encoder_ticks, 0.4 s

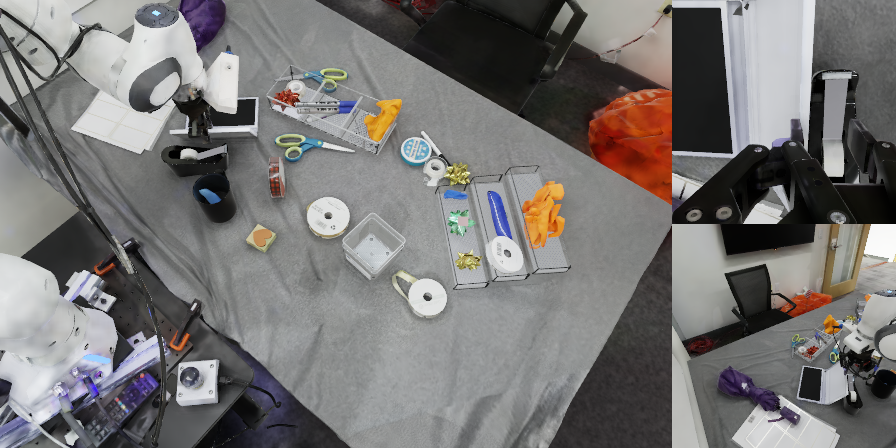R joints 27 15 -10 -137 13 155 -126, 493 154 118, 5 6 -100, -74 -66 -8, 39. Camera 166 -514 985, 35 29 -89, 64 -77 0
2359,2220,1938,487,2193,3817,618,39

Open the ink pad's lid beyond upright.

2367,2076,1910,453,2110,3721,666,88
